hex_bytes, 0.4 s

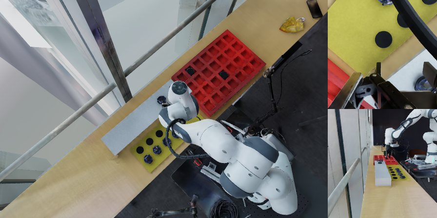R 65 1332 383, -3 100 0, -100 -3 -1, 67. Camera 1466, 1 96 28, 100 -1 0

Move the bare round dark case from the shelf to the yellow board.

71793380080D803BB13FC
